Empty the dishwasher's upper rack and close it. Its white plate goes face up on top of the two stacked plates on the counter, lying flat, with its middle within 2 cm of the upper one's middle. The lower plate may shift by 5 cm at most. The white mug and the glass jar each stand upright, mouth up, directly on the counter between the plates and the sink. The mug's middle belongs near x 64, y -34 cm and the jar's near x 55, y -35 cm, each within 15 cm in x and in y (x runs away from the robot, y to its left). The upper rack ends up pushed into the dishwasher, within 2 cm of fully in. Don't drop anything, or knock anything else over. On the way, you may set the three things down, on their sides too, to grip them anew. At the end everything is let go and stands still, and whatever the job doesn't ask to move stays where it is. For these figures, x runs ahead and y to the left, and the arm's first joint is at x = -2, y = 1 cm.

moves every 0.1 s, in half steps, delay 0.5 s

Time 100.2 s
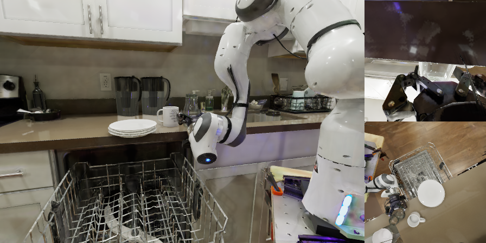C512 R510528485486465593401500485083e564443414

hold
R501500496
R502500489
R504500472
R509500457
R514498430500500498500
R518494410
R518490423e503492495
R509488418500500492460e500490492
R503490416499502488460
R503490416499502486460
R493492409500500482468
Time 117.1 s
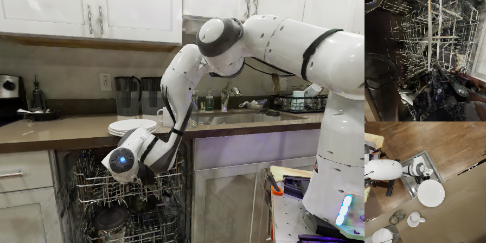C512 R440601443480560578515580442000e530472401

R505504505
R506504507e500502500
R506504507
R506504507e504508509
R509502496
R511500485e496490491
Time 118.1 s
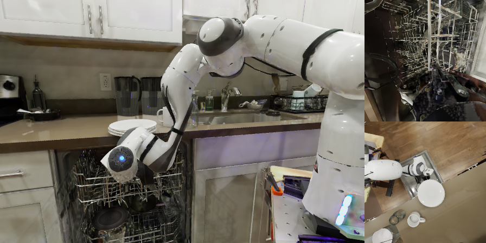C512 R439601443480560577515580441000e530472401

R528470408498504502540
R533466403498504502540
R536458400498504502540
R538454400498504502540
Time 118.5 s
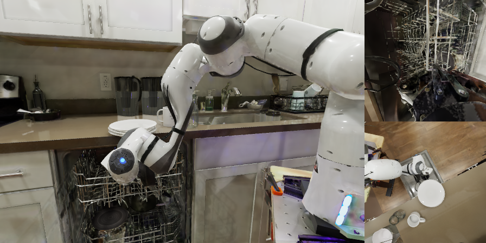C512 R441600439480560578516580443000e531470401

R537452406497504503540
R534462429497504503540
R534460427498506502540e500440453
R536456421498506502532e501438447
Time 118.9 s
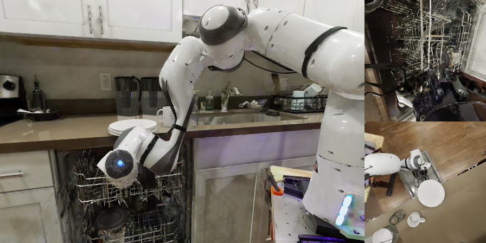C512 R443596428480559578517580443022e530465398

R533460424499506504523
R528462431499504504515
R523476452499504504507
R520488471497506503500
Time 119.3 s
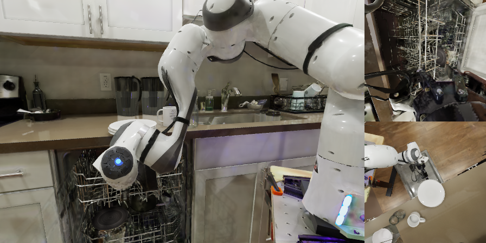C512 R446590417479560578518580443056e530458394

R517496484497506503500
R514502487497506503500
R514504487497506503500
R514504487497506503500
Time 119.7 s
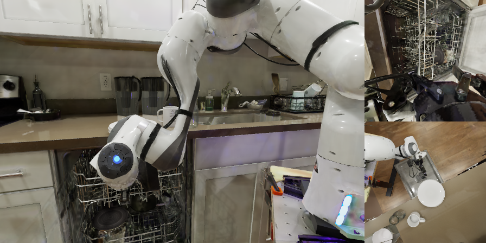C512 R448584408479559578518581444083e530453389

R510502488497504503500
R504500489
R501498494
R497500497
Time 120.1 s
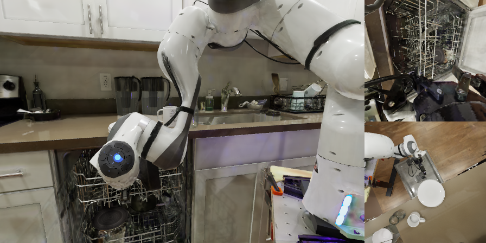C512 R449583407479559578517581444083e531451388

hold
R498504500
R498504500
hold
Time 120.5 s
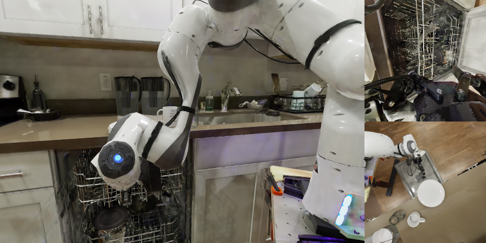C512 R451583405480559578515580443083e531450387

hold
hold
hold
hold
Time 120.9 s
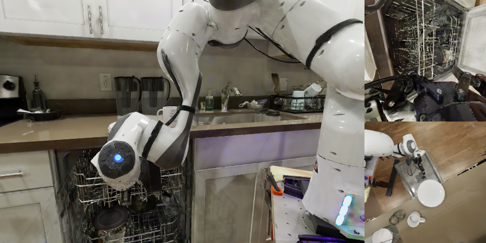C512 R451583405480559578515580442083e530450386

hold
hold
hold
hold
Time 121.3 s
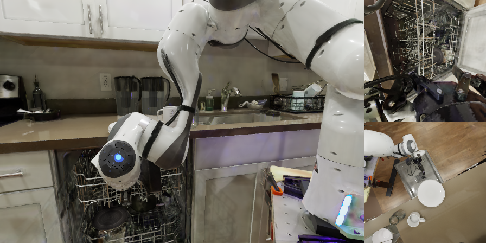C512 R451583405480560578515580442083e531450387

hold
hold
hold
hold
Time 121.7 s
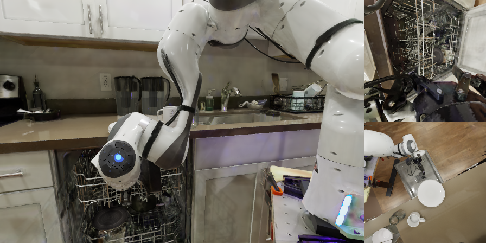C512 R451583405480560578515580442083e531450387

hold
hold
hold
hold
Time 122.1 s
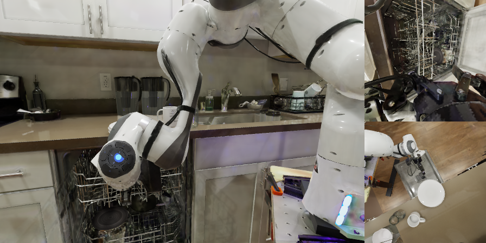C512 R451583405480560578515580442083e531450387

done
